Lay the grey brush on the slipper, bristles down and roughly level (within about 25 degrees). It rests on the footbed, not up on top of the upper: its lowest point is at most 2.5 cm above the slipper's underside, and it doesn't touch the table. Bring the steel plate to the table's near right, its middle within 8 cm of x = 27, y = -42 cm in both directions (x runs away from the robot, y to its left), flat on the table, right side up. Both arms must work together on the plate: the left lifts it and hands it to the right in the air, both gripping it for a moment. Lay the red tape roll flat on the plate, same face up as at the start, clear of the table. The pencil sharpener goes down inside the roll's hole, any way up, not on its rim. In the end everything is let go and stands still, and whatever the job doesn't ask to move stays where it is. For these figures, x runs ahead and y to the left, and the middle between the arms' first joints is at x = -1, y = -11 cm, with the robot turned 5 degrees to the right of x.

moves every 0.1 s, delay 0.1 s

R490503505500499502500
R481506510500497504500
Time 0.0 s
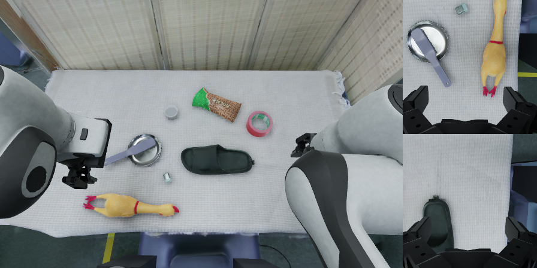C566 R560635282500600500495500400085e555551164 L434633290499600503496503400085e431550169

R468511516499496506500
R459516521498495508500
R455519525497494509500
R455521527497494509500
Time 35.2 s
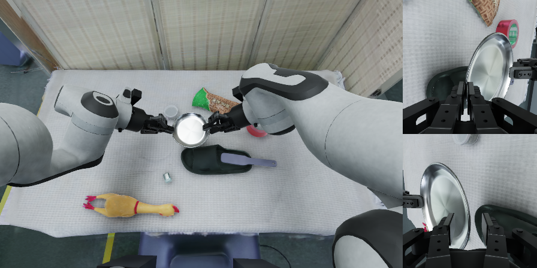C566 R507673332426567497567574504033e557554243 L474671330574567504567426504004e427550239

hold
hold
hold
hold
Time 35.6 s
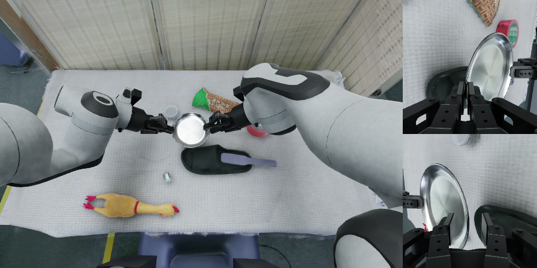C566 R508673332426567497567574503033e558554243 L474671330574567504567426504004e427550239

R500500499500500500467
R500500499500500500467
R500500499500500500470
R500500499500500500484
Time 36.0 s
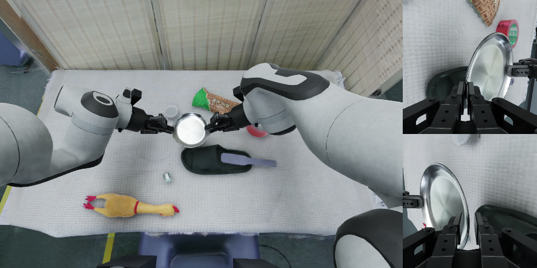C566 R507673332426567497567574503004e558554243 L474671330574567504567426504004e427550239

hold
hold
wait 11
L500500499500500500520
L500500499500500500520
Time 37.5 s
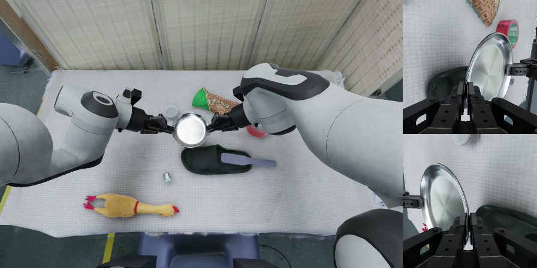C566 R507673332426567497567574503004e558554243 L474672330574567504567426504004e427550239

L500500499500500500520
L499500500500500500508
hold
hold
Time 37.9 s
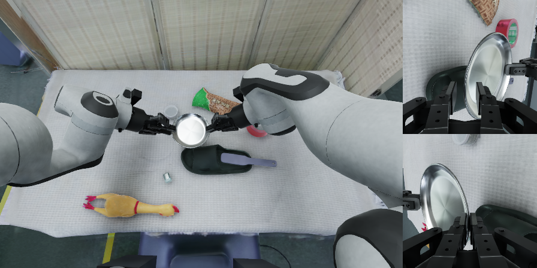C566 R507673332426567497567574503004e558554243 L474671330574567503567425504024e427550239

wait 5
L495495500
L490491500
R509500494 L483484499
R518500487 L477478499
R529500478500500499496 L476478497499500503500
R538498471 L478481495498500506500
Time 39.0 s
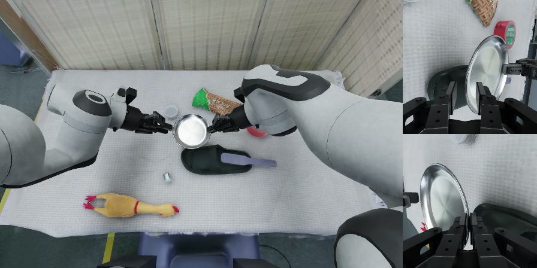C566 R510675330426567497567574503004e558554242 L469668330575566504566425504024e427549237

R541494466 L484487494494499510500
R542492464 L489492492490497513500
R542492462499499498496 L493496491488496515500
R541493462499498497496 L496497493488496516500
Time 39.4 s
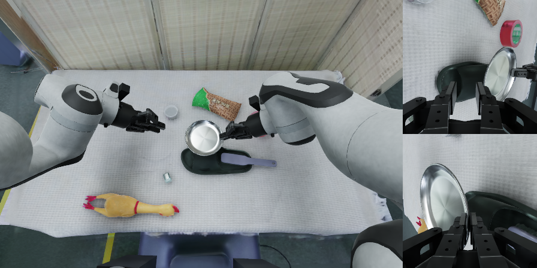C566 R523675323425567499567575502004e561551237 L465665328569573500572432510024e428547233

R540494461499497497496 L499499494489495517500
R540494461499497497496 L500500496489495517500
R540495461499497497496 L500503495490495518500
R541495461499497497496 L500504495490494518500
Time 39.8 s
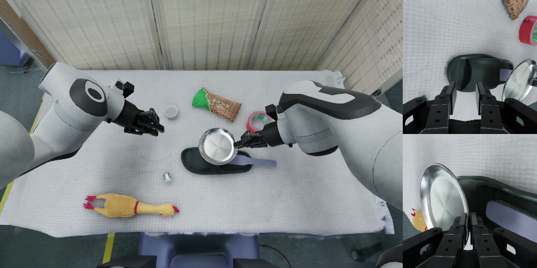C566 R534674315427568499568573503004e562549232 L465666325558581492581445520024e430547232

R541495461499498498496 L500506493491494518500
R540495461499498498496 L501507491491494518500
R540495462499498498496 L501509487491494517505
R540495462499497498496 L501511484491495517505
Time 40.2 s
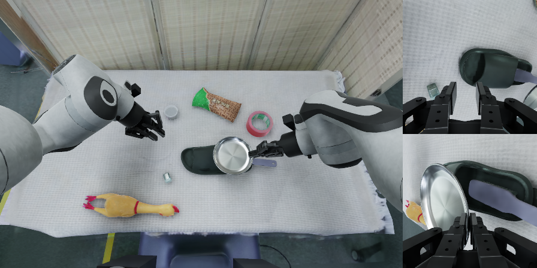C566 R547675306427569499569573503004e564547227 L465668322545588484587460529024e431547232

R539495462499497498496 L502514479492495516509
R539495462499497498496 L502517475492495515505
R539495462498498498496 L502519472492496514509
R539495462498498498496 L501520471493496513505
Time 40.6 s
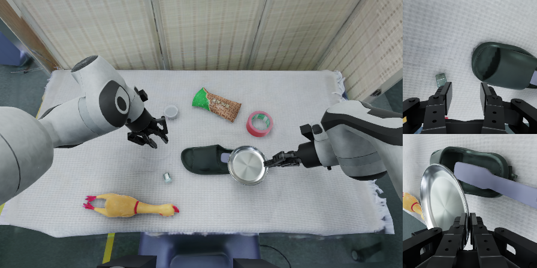C566 R559675298428570499569572503004e566546223 L466672315534591477590475535034e432547232

R539495462499498498496 L500519471494496513509
R539495462499498498496 L500519472494496513505
R539498462499498497496 L501519473495496513509
R539500463498498497496 L501519473495496513500
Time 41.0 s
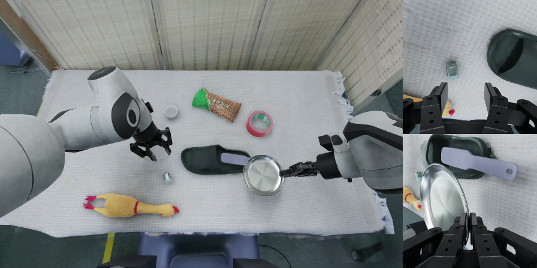C566 R571675290429571499570571503004e568545220 L467678306526592470591487539043e434547232

R535509465498497498496 L501518476496497512506
R532517467498497499496 L501516479497497511500
R523529474498497499496 L501512488499498508500
R517541480497497499496 L500508495500498506500
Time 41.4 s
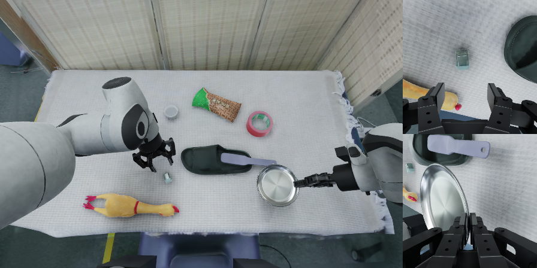C566 R580677282430571500571570504004e571546220 L467681299519592465591497541049e435547232

R512548486497497499496 L500506501501499504500
R508549491497497499496 L499505503502499504500
R506543495497498500496 L499504503502499504500
R505535500 L500504503502499504500
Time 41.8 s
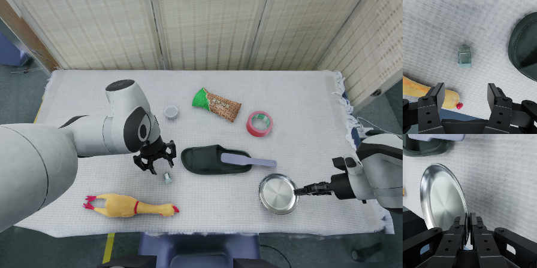C566 R582690278431572498572569504004e575549226 L467682298518592465591498541049e435547232

R505527504 L501504502501499503500
R506521507 L501503501
R506518508 L500503501
R506514508 L499502501
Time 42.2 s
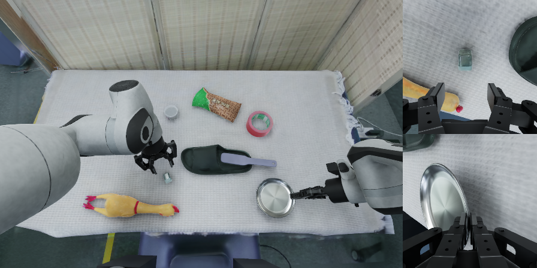C566 R582696277430572497572570503004e578551231 L468683299515593466591500542049e435547232

R505513507
R505514507
R505515507
R505516507
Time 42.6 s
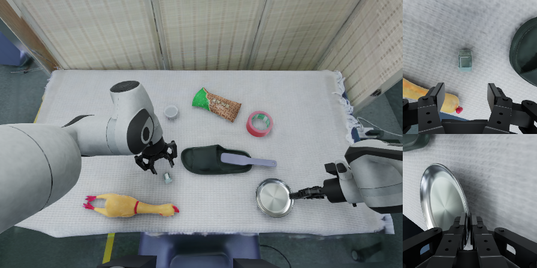C566 R582698277430572497572570503004e579553233 L468683299515593466591501542049e435547232

R505513506
R506511506
R506508507
R506507507
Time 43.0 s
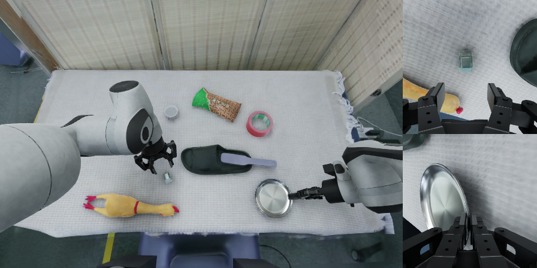C566 R582700277430572497572570503004e580554235 L467683299516593466591501542049e435547232

R506506507
R505506506
R504506505
R503505504
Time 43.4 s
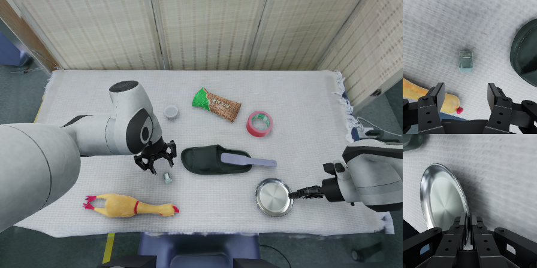C566 R583701278431572497572569503004e580554236 L467683299516593466591501542049e435547232

R502503502
hold
hold
R500498499
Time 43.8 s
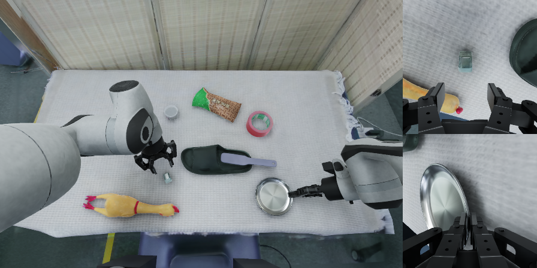C566 R583702279431572496572570503004e581555237 L467683299516593466591500542049e435547232

R500497499
R499497499
R499497499
R499497499
R499497499
R499497499
R499497499
R499497499
R499497499
R499498499
R498498499
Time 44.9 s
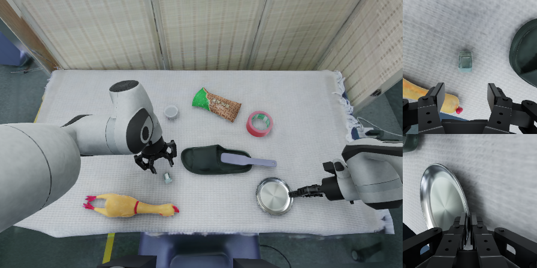C566 R584702279431572497572569503004e581555237 L467683299516593466591500542049e435547232

R498499498
R498499498
R498500497
R498500498
R499500498
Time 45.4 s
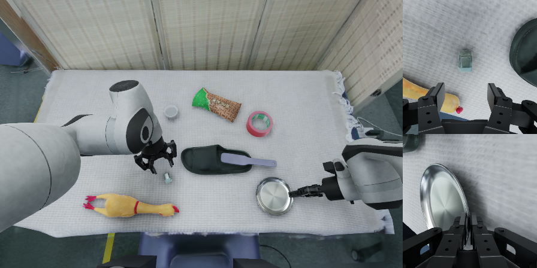C566 R583702279431572496572569503004e581555237 L467683299516593465591501542049e435547232

hold
hold
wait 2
R500500500500500500514
R500500500500500500507
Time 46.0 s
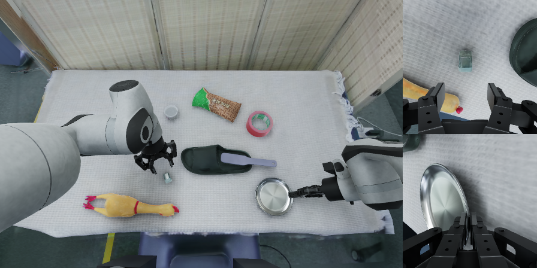C566 R583702279431572496572570503004e581555236 L467683299516593465591501542049e435547232

R500500500500500500507
hold
hold
hold
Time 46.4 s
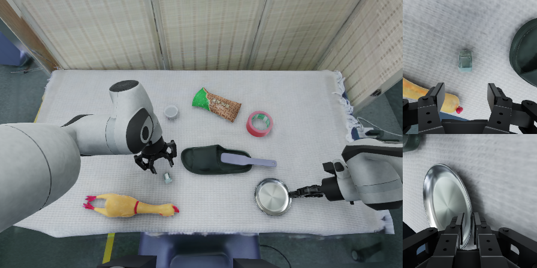C566 R583702279431572497572570503011e581555236 L467683299516593465591501542049e435547232

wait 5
R506492500
R512484500
R516474502500500498500
R519466504500499496500
R515460508499499491500
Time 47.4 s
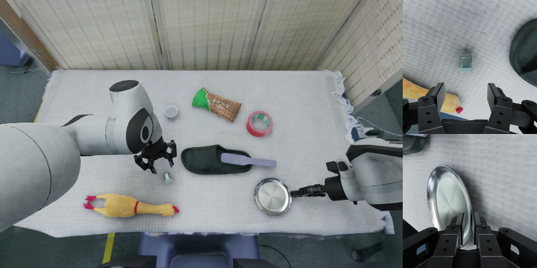C566 R586697279431572498572569504011e579553232 L467683299516593465591500542049e435547232

R510456512498499488500
R503456516497499485500
R496458519497499483500
R491467525498499483500
